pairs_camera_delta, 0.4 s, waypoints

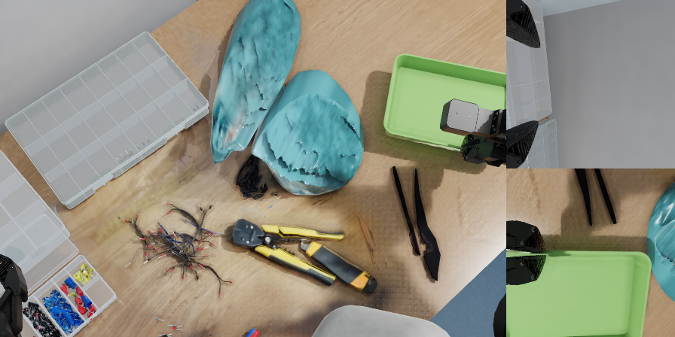R 394 -37 1166, -11 9 99, 22 -97 11, 2. L -427 142 910, -52 -66 55, 84 -50 20, 92. Camera 1126, 0 -38 -92

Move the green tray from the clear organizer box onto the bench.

R: position x=+1 y=+1 z=+5 rotation rx=+0.0 ry=-0.1 rz=+0.2 grip=-2
